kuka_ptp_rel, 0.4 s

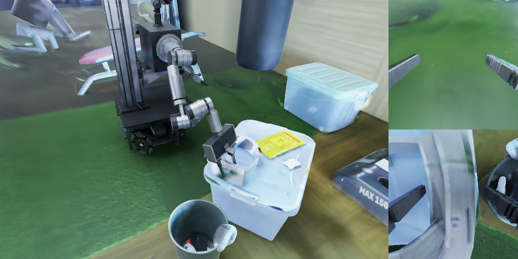R joints 84 -51 16 -92 14 120 -30, 91 -854 401, 23 -23 -94, -89 -44 -11, 81. L joints -79 -88 104 -101 17 43 -21, 595 389 217, 75 1 -66, -2 -100 -2, 92. Torso joints 105. Base. Camera -351 -1460 1104, 34 75 -56, 91 -42 0

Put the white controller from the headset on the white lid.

R: PTP_REL {A1 -0.09, A2 1.58, A3 0.00, A4 -0.40, A5 -0.01, A6 1.99, A7 0.65}
R: GRIP(81.7)
